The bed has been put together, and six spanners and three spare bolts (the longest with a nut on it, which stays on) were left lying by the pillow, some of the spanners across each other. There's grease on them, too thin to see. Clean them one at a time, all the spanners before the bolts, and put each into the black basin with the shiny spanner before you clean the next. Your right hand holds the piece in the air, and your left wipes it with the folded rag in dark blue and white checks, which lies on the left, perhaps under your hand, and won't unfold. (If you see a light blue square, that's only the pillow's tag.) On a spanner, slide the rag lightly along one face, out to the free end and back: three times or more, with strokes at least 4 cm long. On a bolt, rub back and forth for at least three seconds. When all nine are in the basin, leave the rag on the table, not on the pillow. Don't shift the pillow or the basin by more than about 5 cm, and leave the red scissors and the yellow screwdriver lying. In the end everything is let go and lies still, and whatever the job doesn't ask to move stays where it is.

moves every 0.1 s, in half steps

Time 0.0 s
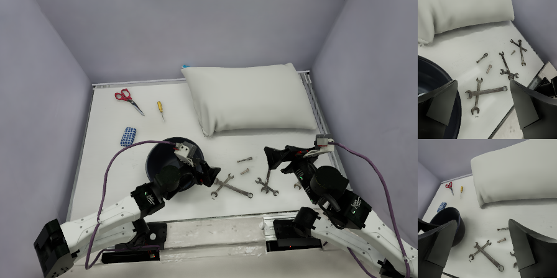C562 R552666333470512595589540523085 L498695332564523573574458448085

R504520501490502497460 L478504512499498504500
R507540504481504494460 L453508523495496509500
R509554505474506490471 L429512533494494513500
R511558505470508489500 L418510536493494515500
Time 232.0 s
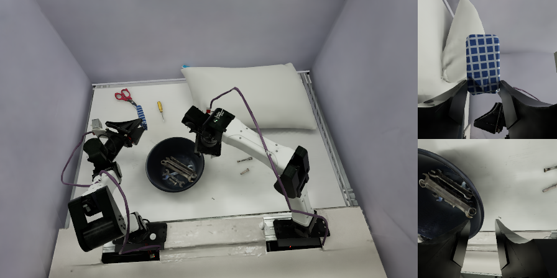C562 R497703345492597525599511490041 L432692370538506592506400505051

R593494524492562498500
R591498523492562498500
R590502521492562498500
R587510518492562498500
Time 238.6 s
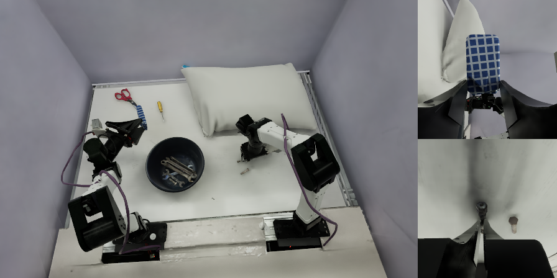C562 R539741354509600501526498404005 L432692370538507592506400505051

R500498500500500500495
R500498500500500500495
R500498500500500500495
R500476500
R500454500
R500438500502486499495
R497420503509470498495
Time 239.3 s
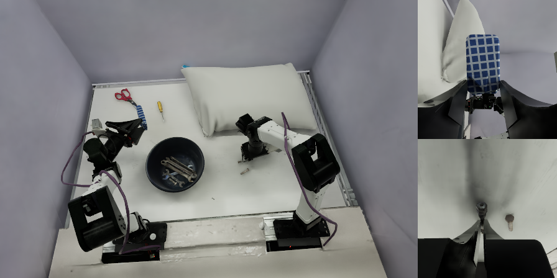C562 R540739353511599499529496404006 L432692370538507592506400505051

R496412507515456500495
R495410503517450499495
R496412501516446496495
R494416498516444496495
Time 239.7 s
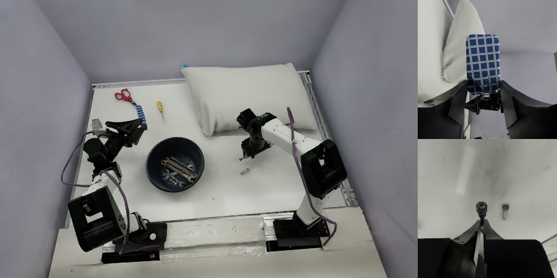C562 R539729354511599508549502413006 L432692370538507592506400505051

R496418499516442496495
R498418499518442497495
R497416497518442497495 L527500487500508500490
R494414498518442497495 L556500475500516500490
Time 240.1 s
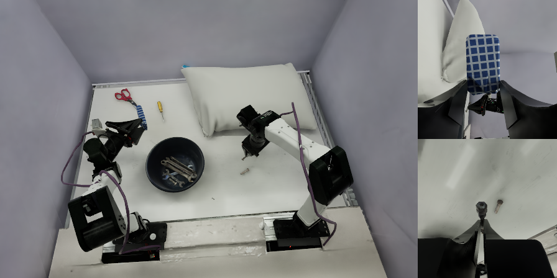C562 R539721352510598515568504427006 L432692370538507592506400505051

R494420498518448497495 L582500464500524500490
R494428498515454498495 L599500455500530500490
R496434499515460498495 L600502451500532500490
R496446501513470500495 L572506461498524499490
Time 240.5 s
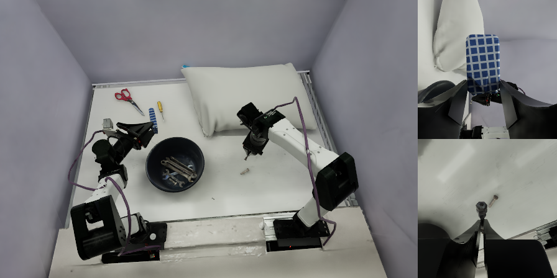C562 R539713351508598521583505444006 L443691366547505588507400502051

R493446502515470500495 L575508460498526499490
R493444502514470502495 L580508457498528499490
R491438502516466503495 L595508449498532499490
R491442503516474503495 L580506455498528499490
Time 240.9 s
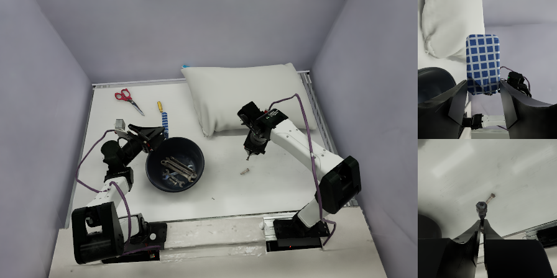C562 R539709349506597524591505458006 L456692361559505580507400501051

R489440501516472503495 L576504456498526499490
R490440499516470503495 L576506456498526501490
R490438499516466503495 L588508451496530501490
R491444502515474505495 L573508459496524501490
